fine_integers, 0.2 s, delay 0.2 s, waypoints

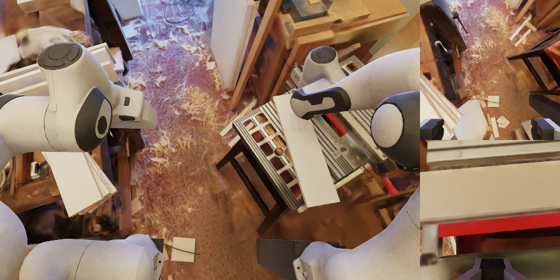R 598 -300 16, 9 -19 -98, -89 -45 1, 0. L 332 303 264, 0 -2 -100, 0 -100 2, 78. Camera 72 62 852, 37 2 -93, 4 -100 0
59776,-30017,1565,25662,-15740,2678,0,33160,30326,26394,31185,-52,66,7800

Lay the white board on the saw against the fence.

59593,-27256,2542,25698,-15866,2678,0,33159,30327,26392,31185,-51,65,7800
